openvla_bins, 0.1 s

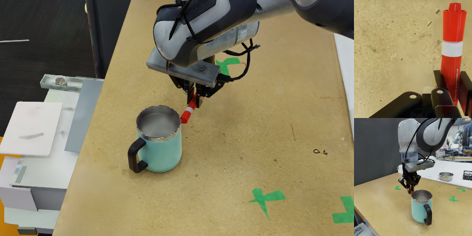R 39 -39 1121, 0 68 73, -91 -31 29, 16. Camera 860, 0 -68 -73

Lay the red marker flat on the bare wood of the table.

138 133 124 128 128 128 1
